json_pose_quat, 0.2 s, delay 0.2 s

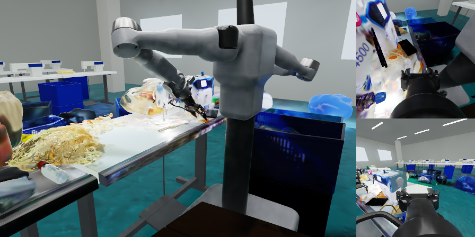R 302 -561 204, 83 49 -27, 50 -87 -2, 88. L 224 -35 28, -14 -65 -75, -98 22 0, 70. Camera -383 1030 362, 56 -78 -27, -81 -58 0
{"right": {"position": [0.302, -0.561, 0.204], "rotation": [0.165, -0.770, -0.200, -0.583], "gripper": 0.088}, "left": {"position": [0.224, -0.035, 0.028], "rotation": [0.276, 0.584, -0.729, 0.224], "gripper": 0.070}}

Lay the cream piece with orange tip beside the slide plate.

{"left": {"position": [0.221, -0.045, 0.026], "rotation": [0.277, 0.584, -0.730, 0.224]}}
